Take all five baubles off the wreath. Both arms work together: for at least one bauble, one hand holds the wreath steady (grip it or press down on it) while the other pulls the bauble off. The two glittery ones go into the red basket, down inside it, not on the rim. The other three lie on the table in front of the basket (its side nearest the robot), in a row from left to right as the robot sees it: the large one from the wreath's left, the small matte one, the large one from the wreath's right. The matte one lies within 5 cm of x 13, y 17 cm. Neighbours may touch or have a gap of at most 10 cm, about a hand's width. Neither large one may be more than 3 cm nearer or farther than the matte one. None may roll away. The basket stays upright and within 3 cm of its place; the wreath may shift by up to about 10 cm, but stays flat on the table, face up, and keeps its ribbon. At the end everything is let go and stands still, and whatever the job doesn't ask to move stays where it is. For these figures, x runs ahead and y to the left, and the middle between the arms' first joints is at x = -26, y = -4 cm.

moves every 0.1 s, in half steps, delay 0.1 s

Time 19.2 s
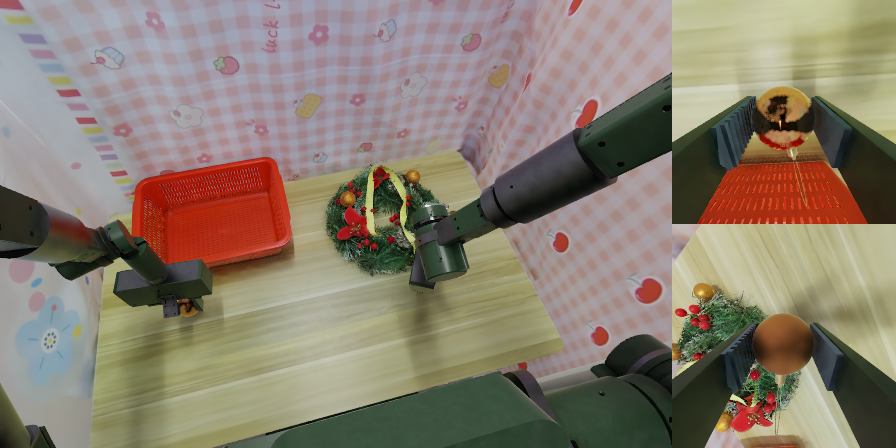C560 R551681331523595519475525406045e570538300 L420696311501600494401500483046e430548282

hold
hold
R481506504500498502490e495508511
R427524505500494508490e481528537
R359546503498490518490e463558569
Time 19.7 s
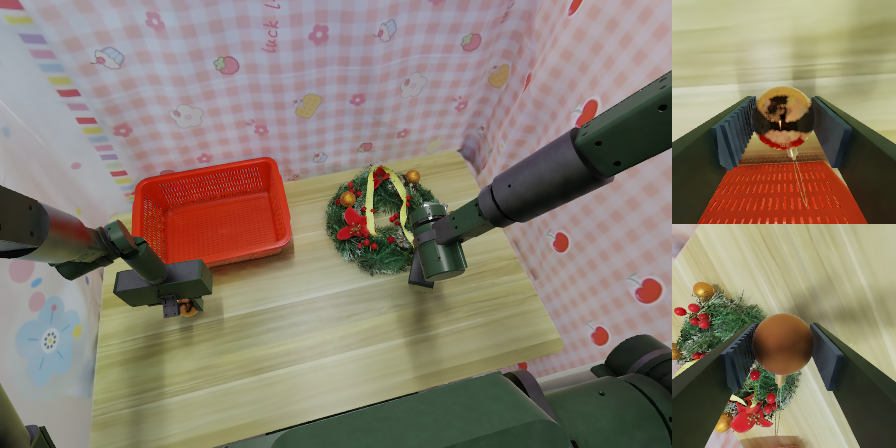C560 R548682331522596519475525406045e569541303 L420696311501600494401500483046e430548282

R304562494493490527490e451586591
R270566480492494535490e445610598
R260562465491502539490e443626593
R272550457488508540490e448632580
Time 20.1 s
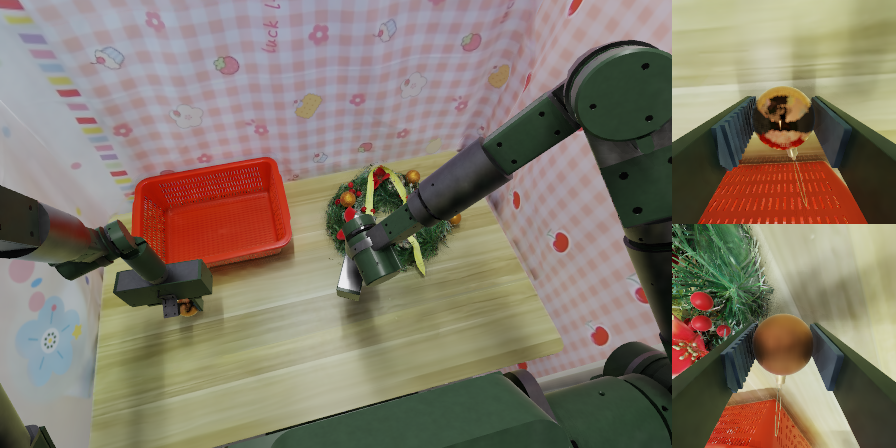C560 R505694330500599517475516405045e560558319 L420696311501600494401500483046e430548282

R304534461487512538490e456624561
R353522471487514528490e467600541
R412512483492510517490e480564522
R467506492496504507490e492526508
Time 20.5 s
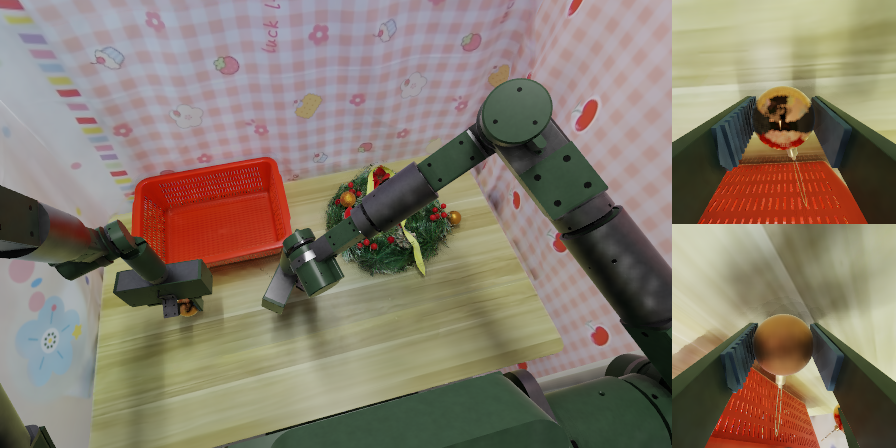C560 R468700324477597510464501407045e551580331 L420696311501600494401500483046e430548282

R494502499
R500500500
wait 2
R502504500 L502510500
R502510499 L502522500
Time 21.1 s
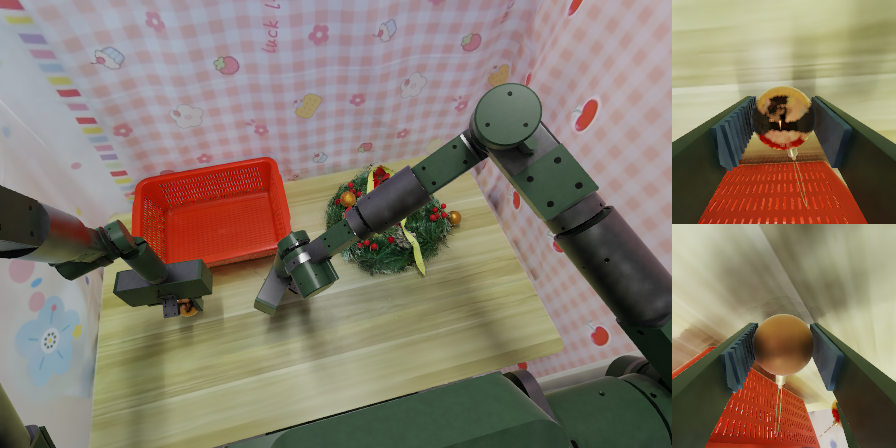C560 R466701323476597510463500407045e551584332 L420696312501600494401500483046e430548282

R500512498 L500526498
R500512500e507534522 L500526498
R500512500e510542527 L500526500
R500512500 L500524500
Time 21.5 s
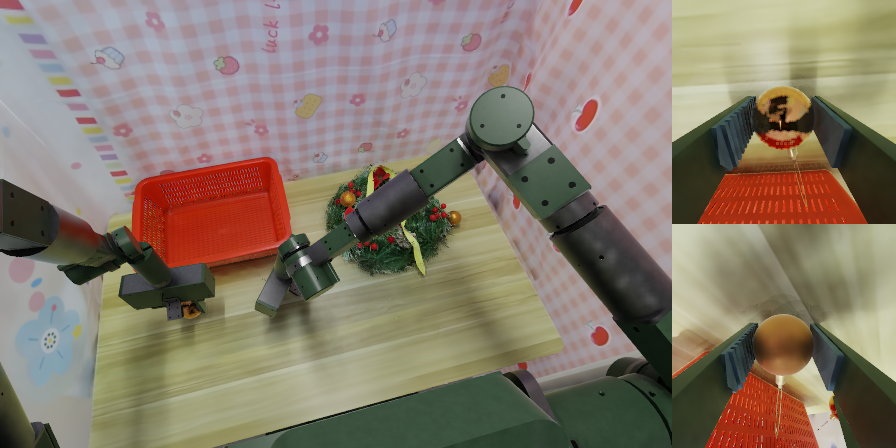C560 R466703323476596510463500407045e551587334 L420701312501600494401499483046e429551285

R500506500 L500516498
R500504500 L500508500
R500506500e506530516 L500506500
R500504500500500500519e508530516 L500504500500502500519
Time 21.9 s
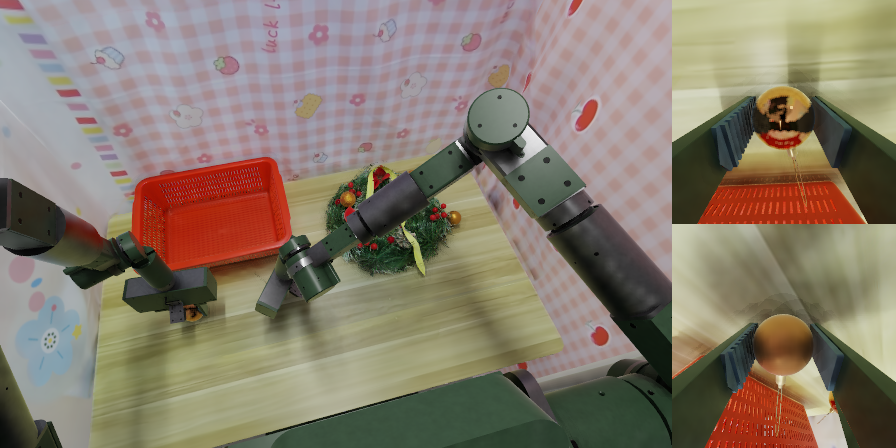C560 R466705323476596510463500407045e552590336 L420704311501600493401500483046e427553287

R500502500500500500519 L500502500500502500519
R499500498500500500510 L500500500500500500509
R500500500
hold
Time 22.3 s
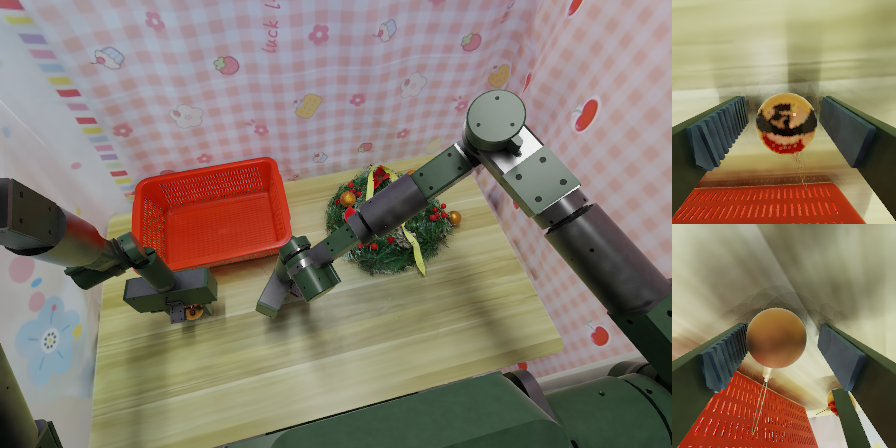C560 R466705323476597510463500407064e553593338 L420705311501600493401500483064e427553288

hold
R500488500 L500490500
R500476498 L500478500
R500482500 L500482500
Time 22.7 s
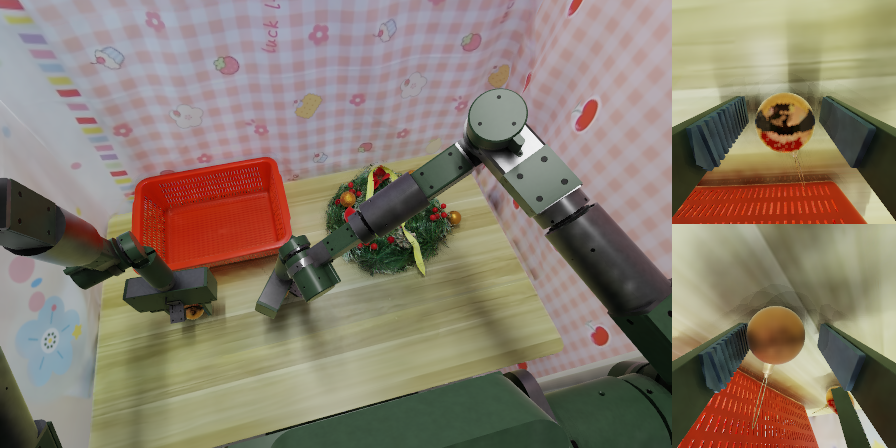C560 R466704323476596510463500407064e553593338 L420704311501600494401500483064e427553287

R504484501e514510512 L500482500
R506476499e517510514 L500478500
R502484499 L500484502
R505484497 L500484502
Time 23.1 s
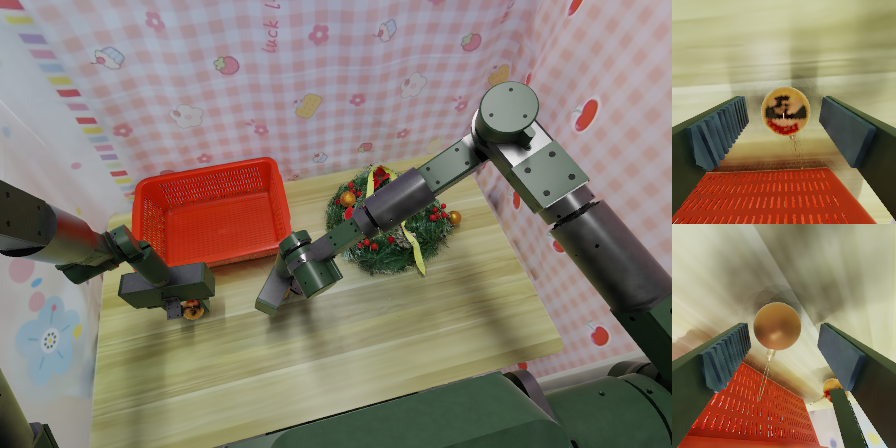C560 R467700323476597509463500407064e555592339 L420700312501600494401500483064e429550284

R511478497 L500476500
R508484500e514504510 L500482500
R504496501e508514510 L500494500
hold
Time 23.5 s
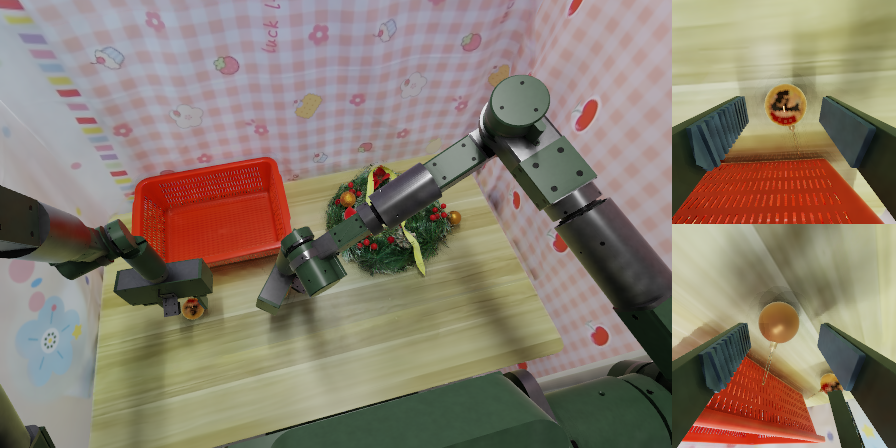C560 R468696323476596510463500407064e557591340 L420696312501600494401500484064e430548281

hold
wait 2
R508500502500496498500e500492498
R531498508504488491500e503466488
R564496517510482484500e508434477
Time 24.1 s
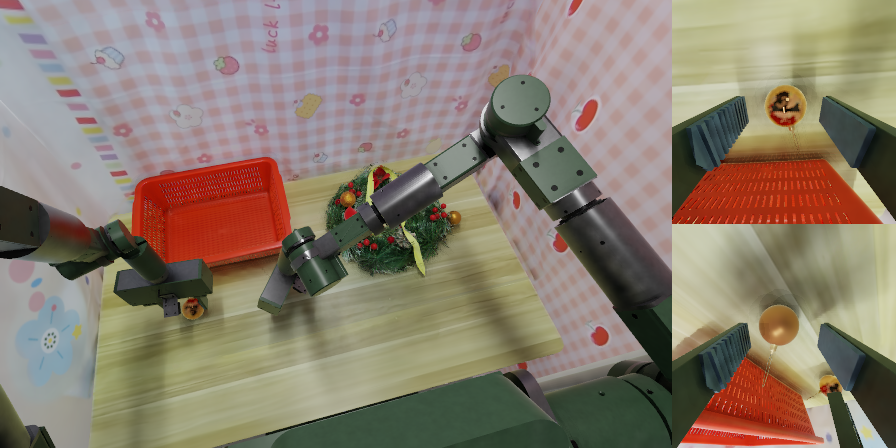C560 R469696322477597509466501406064e558590339 L420696312501600494401500483064e430548281

R595492531514476477500e513408464
R621482546515474471500e517388447
R641470557516476469500e523376431
R651456565515480471500e526374416
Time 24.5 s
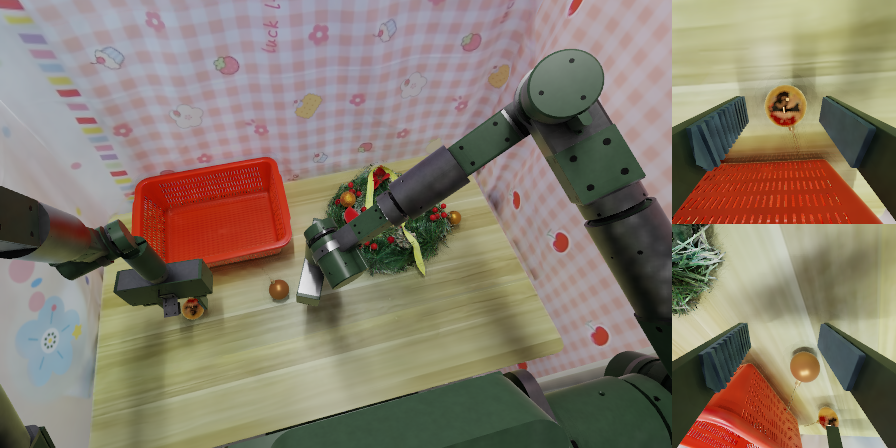C560 R491694329493598516485514402064e561571331 L420696312501600494401500483064e430548281

R654444568515486473500e529380406
R651434563514494475500e528394400
R637430554513500480500e528410402
R615434544510502486500e526428410
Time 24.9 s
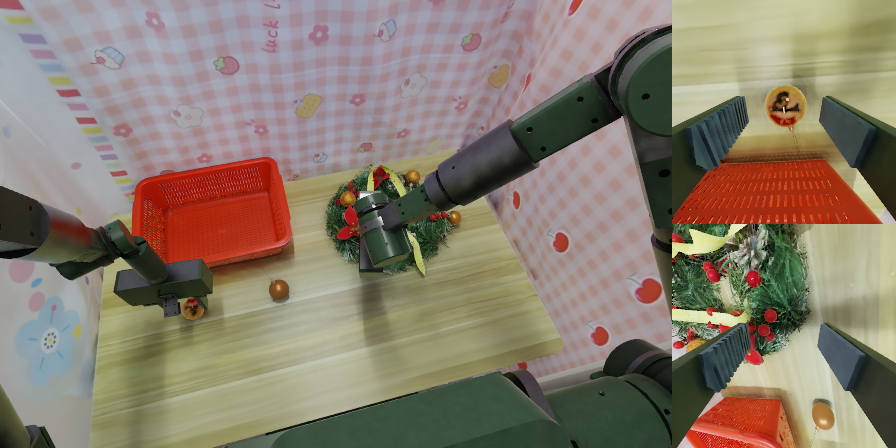C560 R523682342510596525498525403064e567548313 L420696312501600494401500483064e430548281

R585446531508502492500e519450429
R548466516505502497500e513470456
R517486506e506488483
R504498501
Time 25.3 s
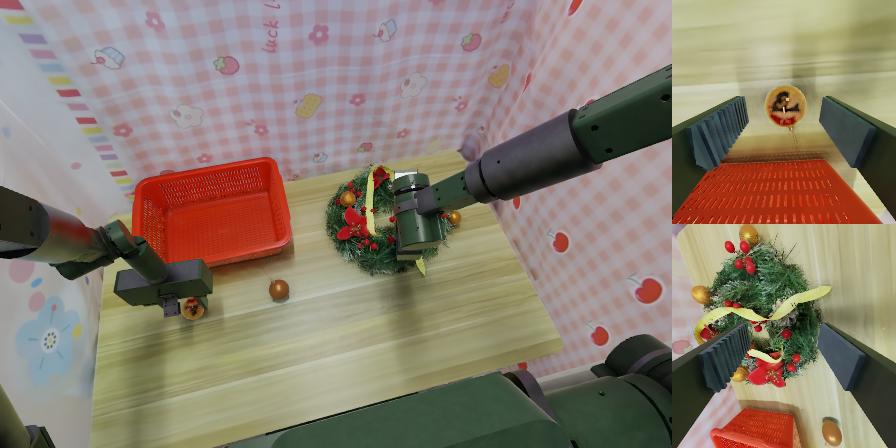C560 R538673347516594529499529404064e570538300 L420696312501600494401500483064e430548281

hold
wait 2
R505502505498502500500e501500502
R521508515493508502500e510504517
R540516528486516505500e523506532
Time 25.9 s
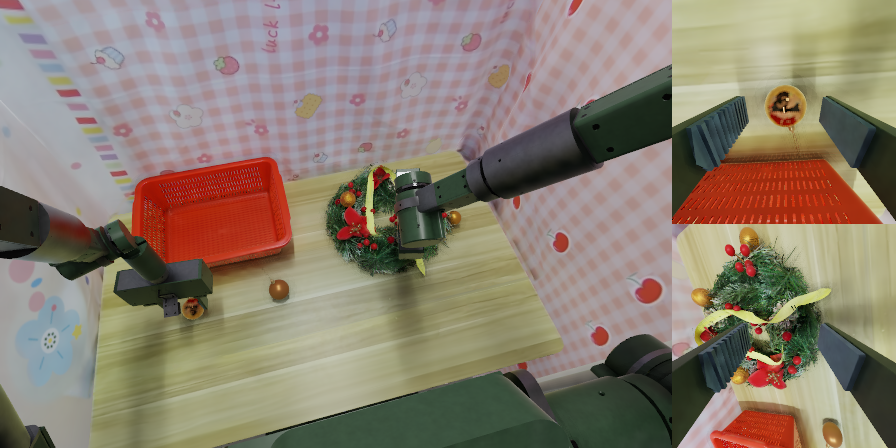C560 R540674348516595527498528404064e571538301 L420696312501600494401500483064e430548281

R558524541482522508500e534512547
R571532548481526512500e542518557
R582538553480530516500e547522563
R587540558482530516500e549526563
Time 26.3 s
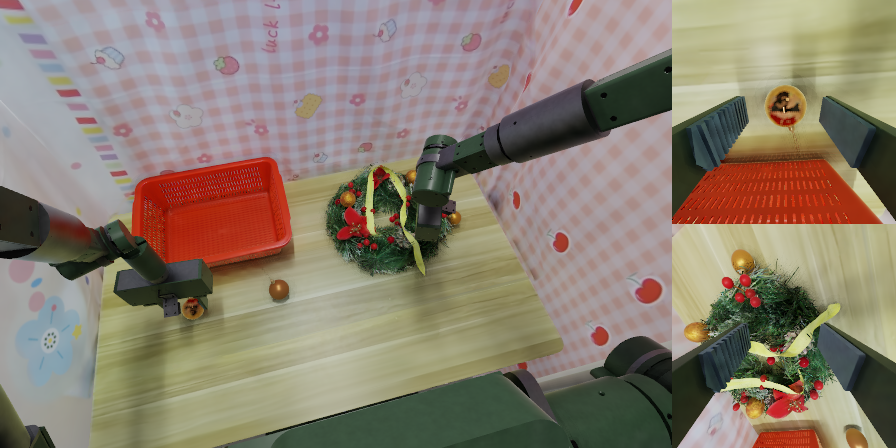C560 R553679357512598512481515403064e578541310 L420696312501600494401500483064e430548281

R589540558484530515500e547530561
R588540554488526514500e544530556
R579536546493522513500e539526544
R562526533498518508500e529520532
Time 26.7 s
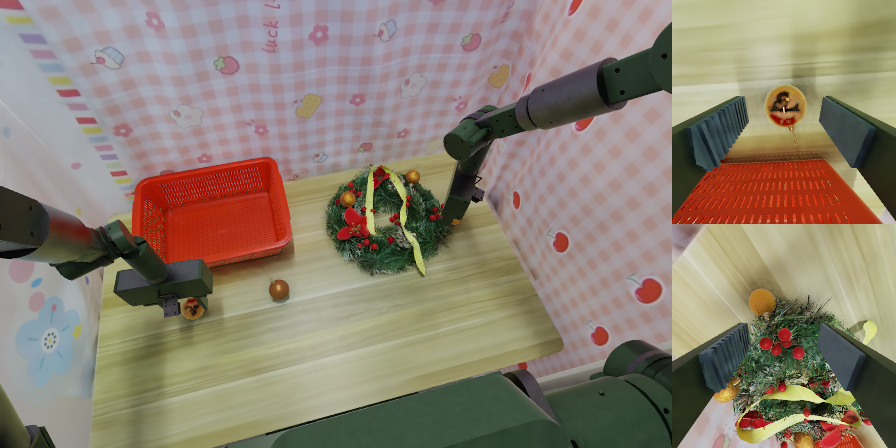C560 R571687369503600501462502407064e587547321 L420696312501600494401500483064e430548281

R540516520499512504500e518512519
R515506508e506506508
hold
hold
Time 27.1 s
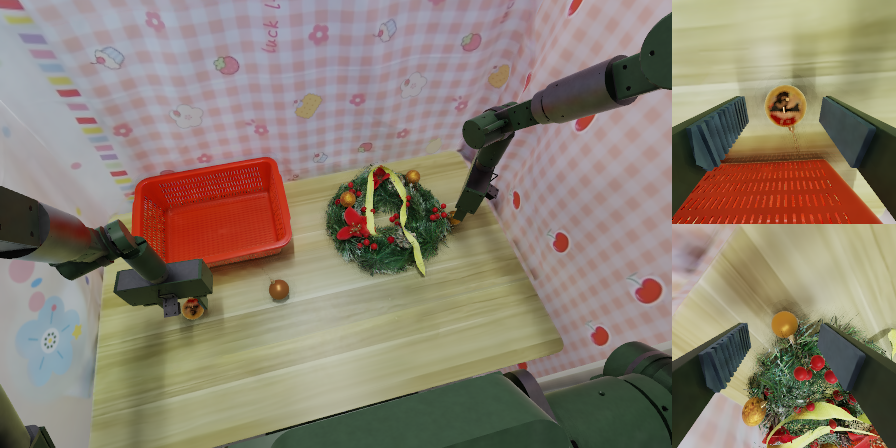C560 R579690373500600500456500410064e590549325 L420696312501600494401500483064e430548281

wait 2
L510494511500504500500e505498497
L534476531501516502500e520492486
L561452554507530506500e538482472
L583432567509538513500e553478461
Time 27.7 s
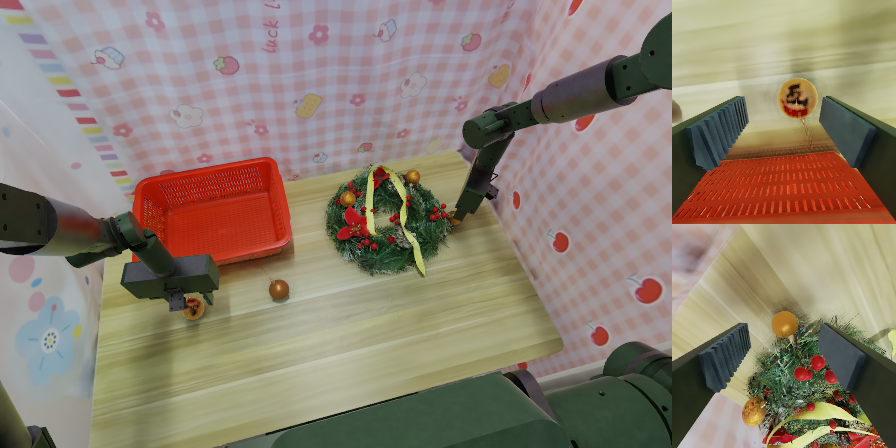C560 R579690373500600500456500410064e590549325 L425693316499600495400499491064e433547279

L594420570510542519500e558478456
L593414566511542521500e558482454
L585418556513536522500e553484457
L570432542514526520500e544490463
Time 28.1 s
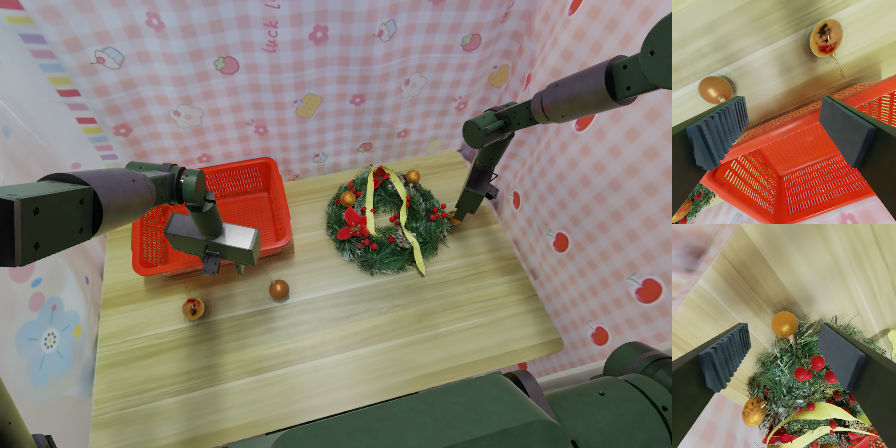C560 R579690373500600500456500410064e590549325 L444676330486599505403485519064e444542271

L543458525509516513500e526494477
L514484510505506505500e510498492
L502496500
hold
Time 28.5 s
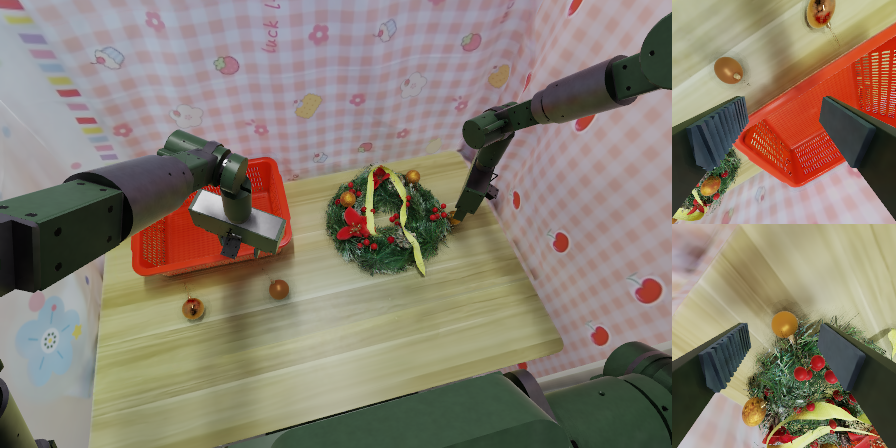C560 R579690373500600500456500410064e590549325 L452668335479597512407477527064e449541267

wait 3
L509504506e498506510
L530516520500506500500e491516529
L561528535500512498500e481532553
L591538551502512492500e474550574
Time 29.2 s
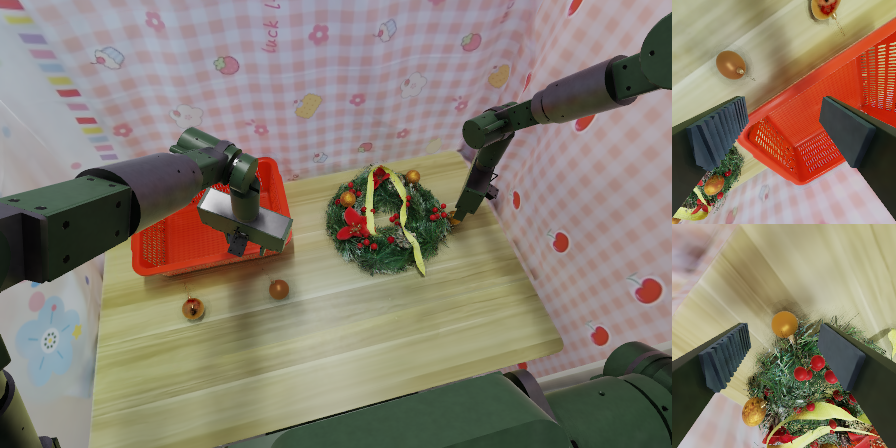C560 R579690373500600500456500410064e590549325 L457670337479597513407476529064e448544271

L616542563505512487500e467566587
L633540571511508482500e463582594
L639532579514500477500e463596594
L632522585515492473500e464606588
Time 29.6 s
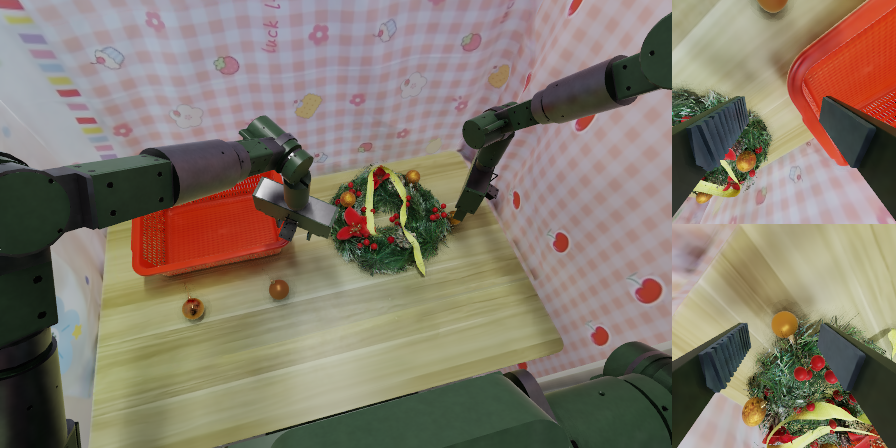C560 R579690373500600500456500410064e590549325 L482677352490597521407484533064e441558288

L613514585514484468500e465610578
L586508580509478469500e468602562
L560504576509474473500e476594550
L535506558505476479500e482574533
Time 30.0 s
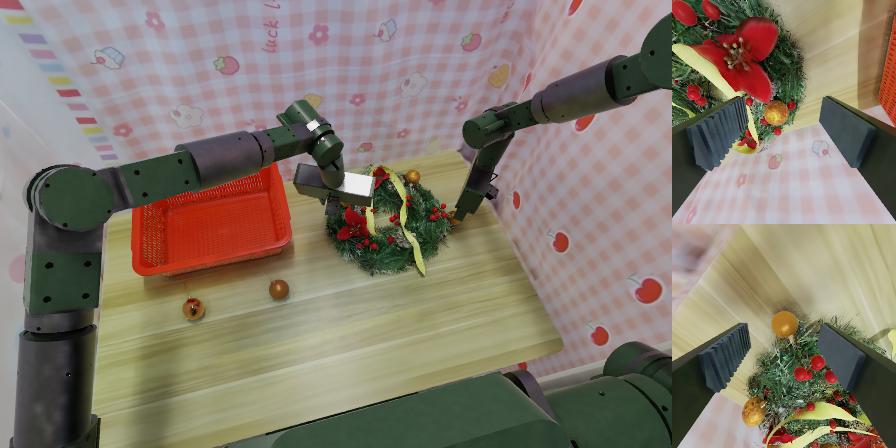C560 R579690373500600500456500410064e590549325 L504679370508595531402502520064e435578303

L516506535503486488500e489544518
L505504512501496496500e496516507
hold
hold
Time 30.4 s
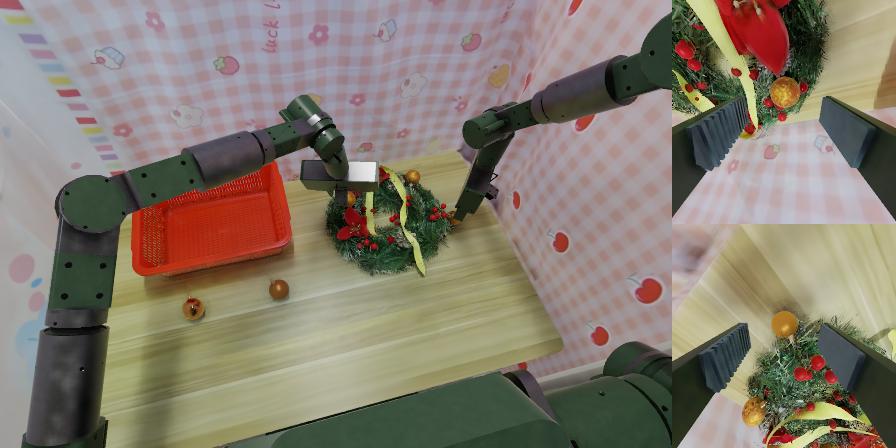C560 R579690373500600500456500410064e590549326 L507680377512593534401509511064e433587307

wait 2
R498512501 L500512502
R495524503 L499524504
R495528503 L501528504
R496526501500498500500 L502526507498498500500
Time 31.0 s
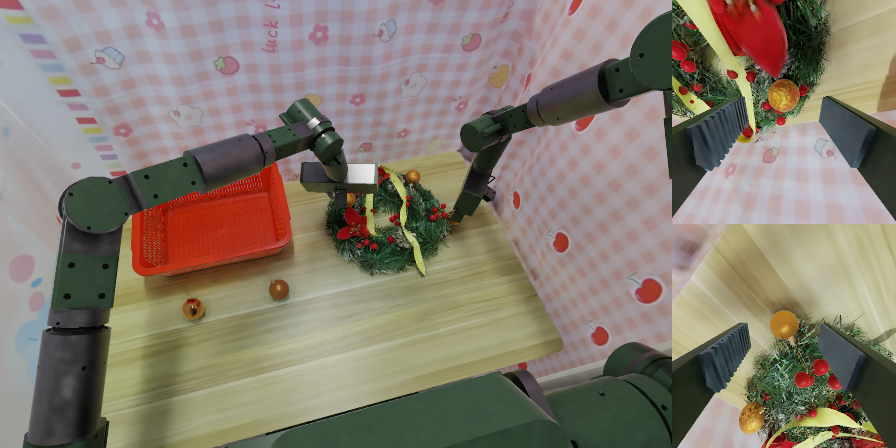C560 R578693373500600500456500410064e590551327 L507683377512593534401509511064e433589308

R498528500 L504526509
R500530500 L504528507
R500530500 L504528507
R500528498500498500500 L504528509500498500500
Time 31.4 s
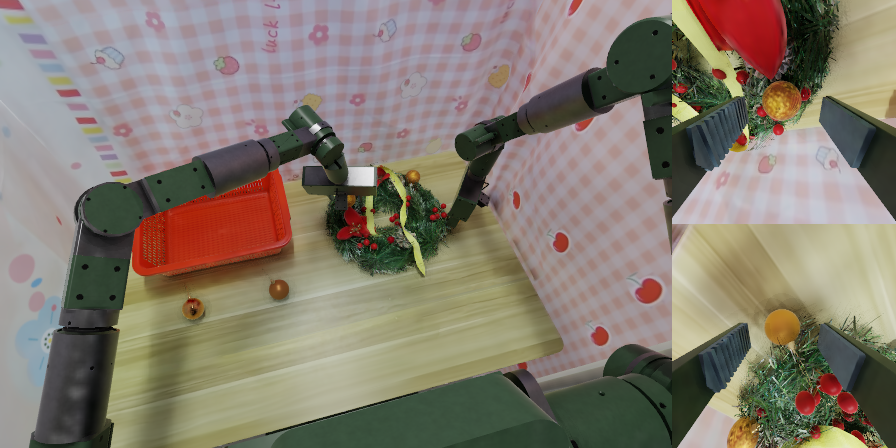C560 R577699373499600500457499410064e588555331 L508688379512594533401510510064e434593309

R500528500 L504526509
R500528500 L504526507
R500516498498500500460 L503516505500500500460e497522505
R500506500500500500460 L500506500500500500460e495514505
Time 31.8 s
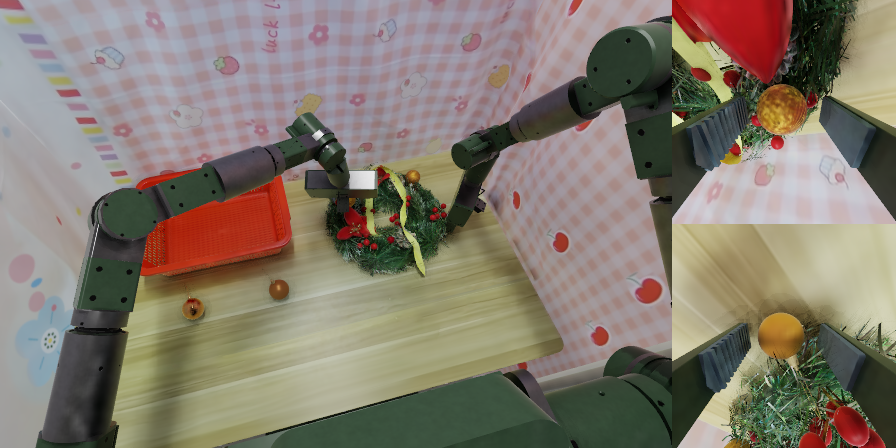C560 R577705373499600500457499410056e587558333 L508693381512593533401510509056e436597310

R500500500500500500472 L500502498500500500474
R500500500500500500484 L500500500500500500484
R500500500500500500484 L500500500500500500484
R500500500500500500484 L500500500500500500484
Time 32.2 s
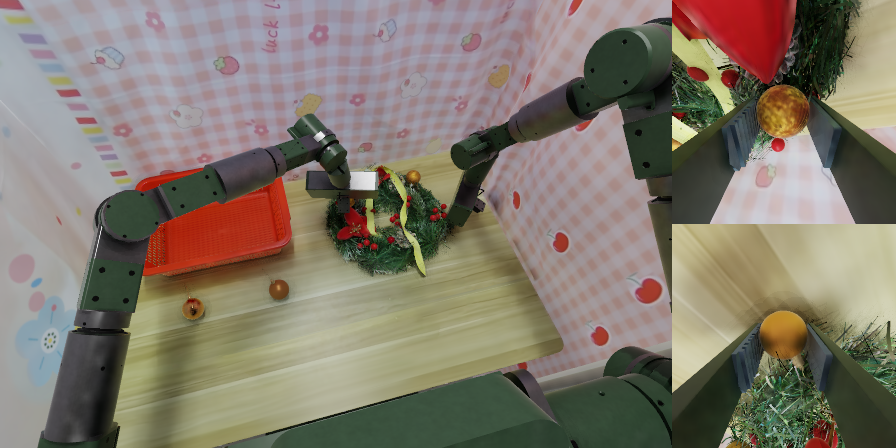C560 R576705373499600500457500410036e587559334 L509694381512593534401510509038e436599310

R506494493 L498490500
R513486487 L496480499
R513480489 L498478500
R511476490 L498476501
R508474494 L498476501
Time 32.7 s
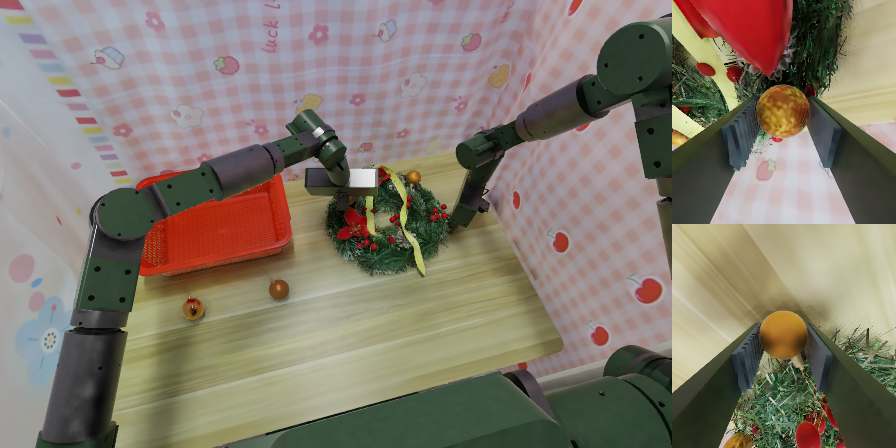C560 R578702371499600500457500410036e588556332 L508690381512593534401510509038e435597310

R505474495 L498476500
R503474497 L500478500
R502474499 L500478502
R502474500 L500476502
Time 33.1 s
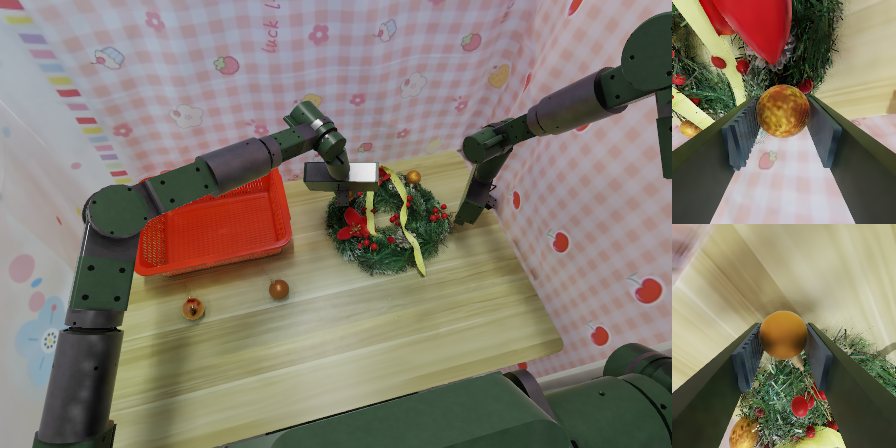C560 R580697371500600500457500410036e590552328 L508686381512593533401509509038e435595309

R500472500 L500476500
R500484500 L500486500e491502502
R500496500 L500496500e493508502
hold
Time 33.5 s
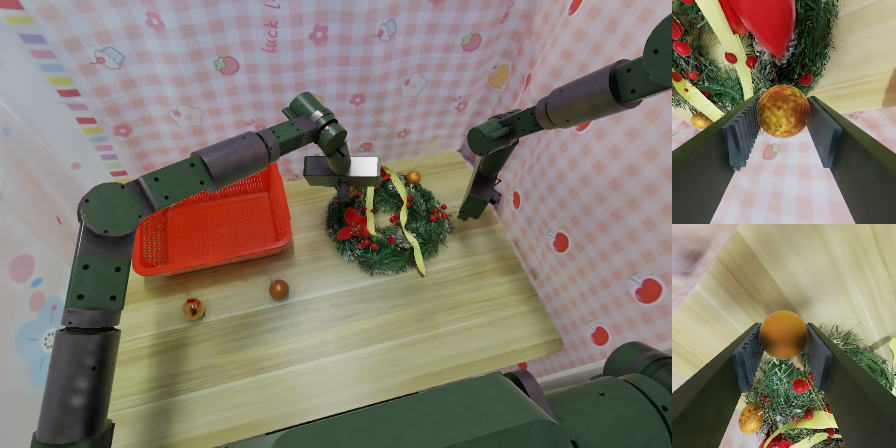C560 R581692371500600501457501410036e591549326 L509681381512593534401510510038e434593309

hold
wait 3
L494500499500502502490e498494500
L481498491499504506490e499476494
L463496485498506510490e501456486
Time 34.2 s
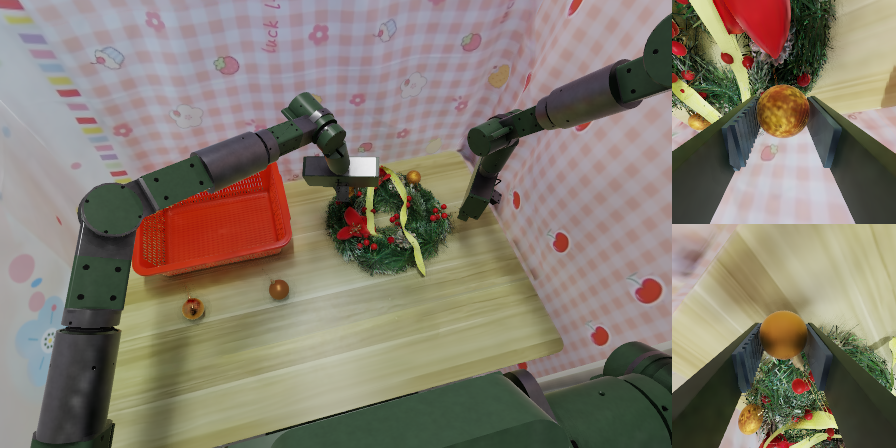C560 R581692371500600501457501410036e591549326 L507682380511594533401508510038e434592308

L443492482496506516490e503436478
L422488481496504517490e507424471
L405482483494500517490e507416463
L390472488494496517490e508416457
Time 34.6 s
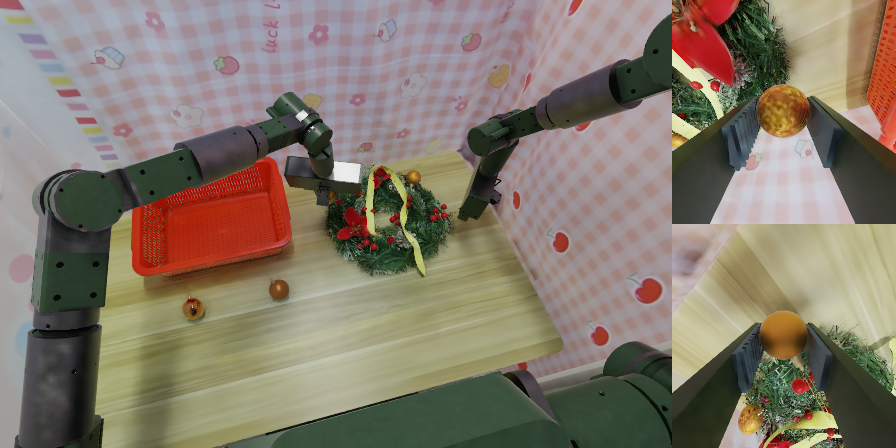C560 R581692371500600501457501410036e592549326 L494681376502596529401498514038e435580303

L387464491497490514490e507420454
L390460494498486510490e505428454
L404460495499486506490e506440458
L427464497501488504490e507454465
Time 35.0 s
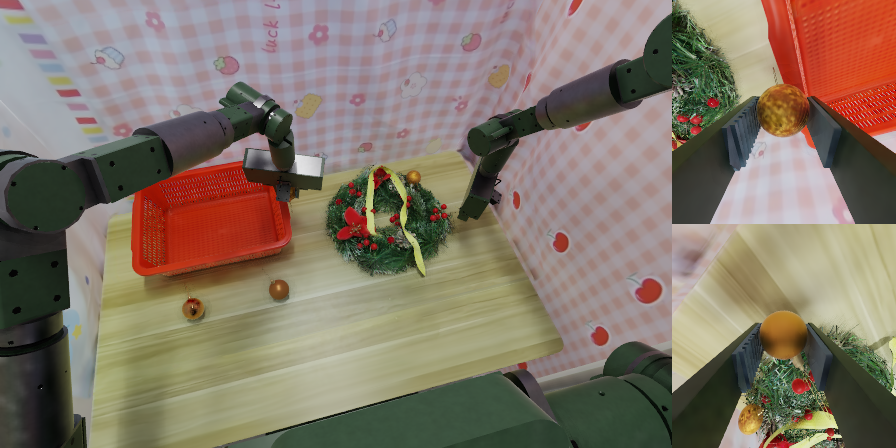C560 R581692371500600501457501410036e592549326 L470674374491596525401489507038e436565295

L457476498501492502490e503472478
L484490500e500488492
L496496501
hold
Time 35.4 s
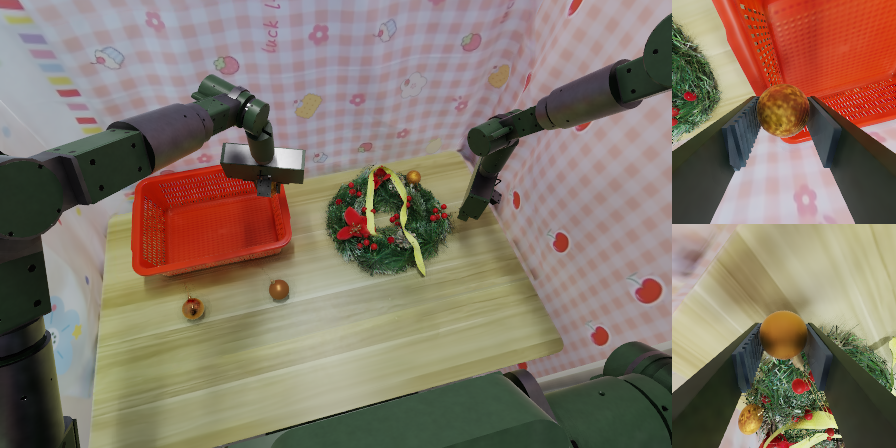C560 R581692371500600501457501410036e592549326 L463670373489596525401488502038e437559291

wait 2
L490510498498498500490e495502503
L465530492493492496490e490506508
L429552487487484493490e485512513
L400570480484476490490e479518518
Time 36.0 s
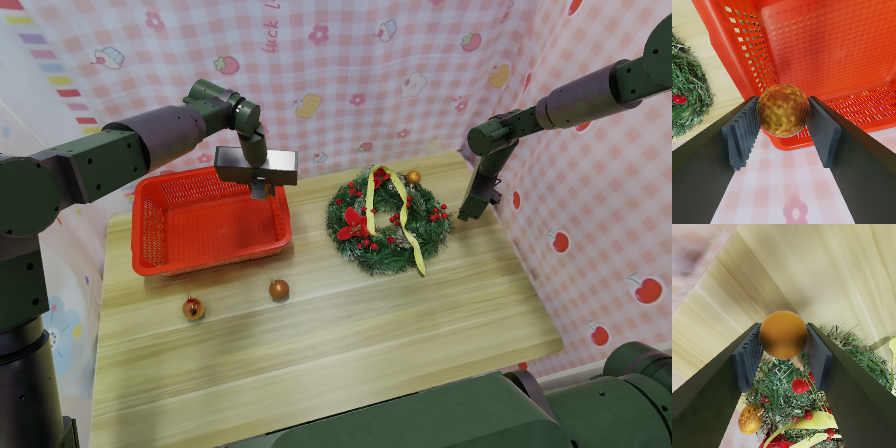C560 R581692371500600501457501410036e592549326 L457674372490597521401490498038e435560292

L382576476484470488490e474520521
L370578475487464487490e472524522
L370570475490462489490e470524522
L384556476494466492490e473522518
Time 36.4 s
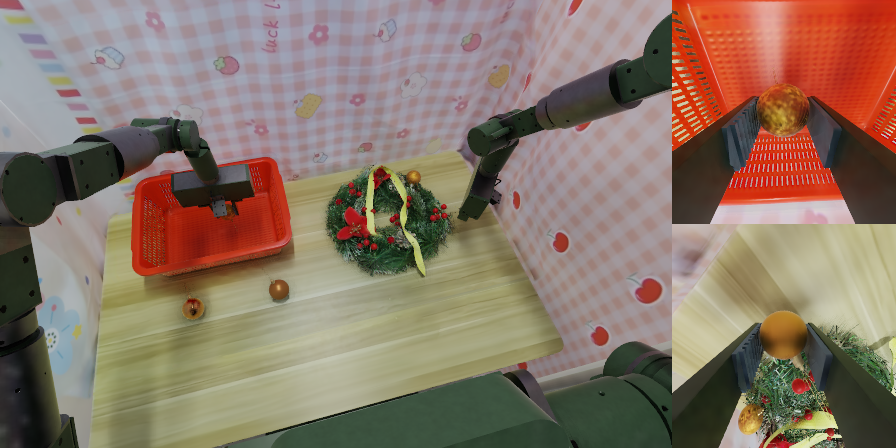C560 R581692371500600501457501410036e592549326 L431690368495599509403497476038e430564296

L402542478497472495490e478516513
L439526487500482498490e488510507
L478510497500494498490e495504503
hold
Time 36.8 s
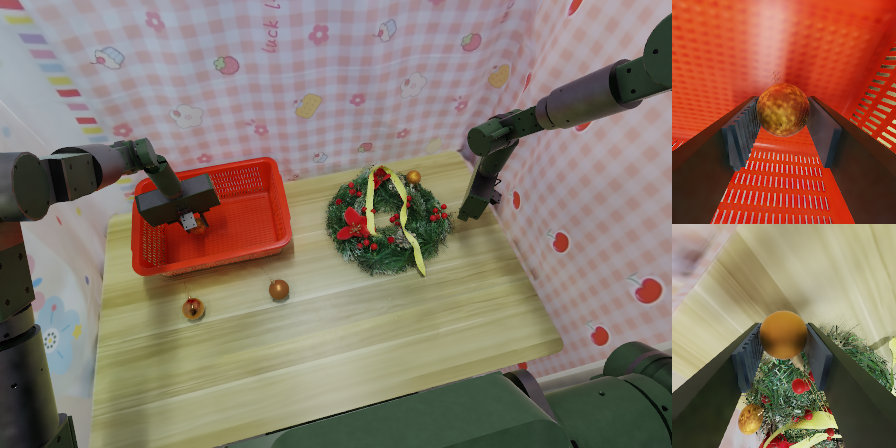C560 R581692371500600501457501410036e592549326 L414697364496600507408500460038e426567298

hold
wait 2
R498496500502498500490e503496497
R495484497504494499490e508486485
R489470493508488500490e513474472
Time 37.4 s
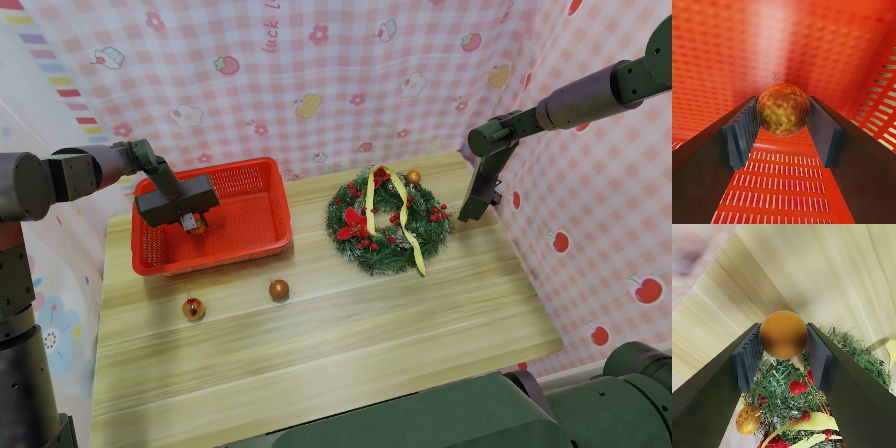C560 R581692370500600501458501409036e592548324 L414698364497600507408500460038e426567299

R480454491514482501490e519462457
R470442487520478501490e522454444
R459434482524474504490e527450432
R448426475525468506490e529448423
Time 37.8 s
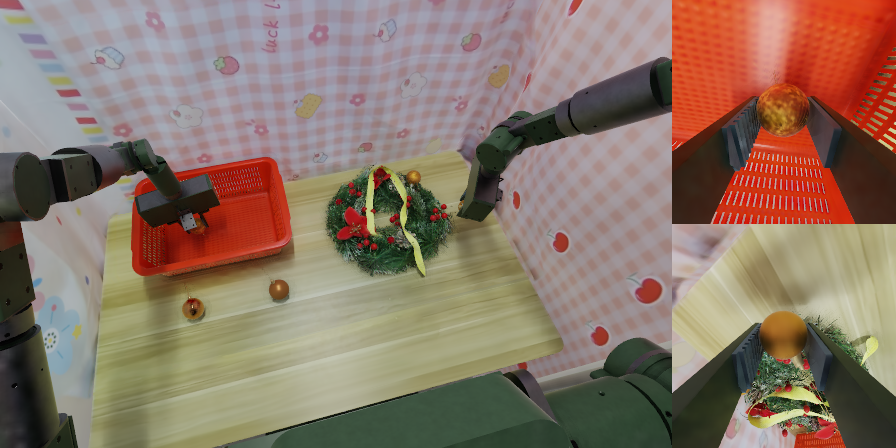C560 R576682367499599512471512405036e596540315 L414698364497600507408500460038e426567299

R441422465527464507490e531450415
R433422453527460507490e534454409
R432424442527458509490e534460409
R435432437525460508490e532468411
